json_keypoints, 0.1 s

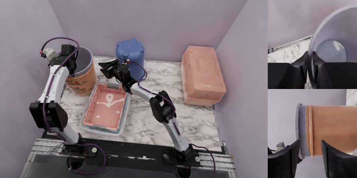R 466 225 235, 66 75 -3, -3 -2 -100, 48. L 365 453 267, 28 79 -55, 94 -33 0, 12. Camera -137 -14 939, 54 3 -84, 8 -100 2
{"right": {"points": [386.8, 135.1, 239.3, 467.1, 225.7, 269.5, 465.3, 224.2, 201.1]}, "left": {"points": [331.3, 358.0, 332.4, 379.8, 447.5, 266.8, 349.3, 458.3, 266.9]}}

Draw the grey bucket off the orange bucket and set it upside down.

{"right": {"points": [379.0, 151.2, 239.1, 456.0, 244.3, 270.2, 454.8, 243.1, 201.9]}, "left": {"points": [331.2, 357.9, 332.4, 373.9, 449.5, 266.8, 355.0, 456.1, 266.8]}}
